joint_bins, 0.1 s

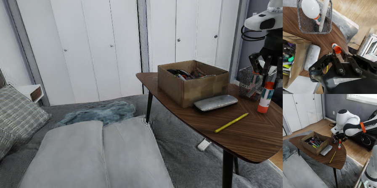R joints 20 -37 -19 -152 -23 119 -96, 372 -38 110, 5 -13 -99, -93 -37 0, 26. Camera 35 478 319, 87 -26 -42, -31 -95 -5

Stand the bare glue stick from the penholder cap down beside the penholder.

128 128 128 128 128 128 128 1
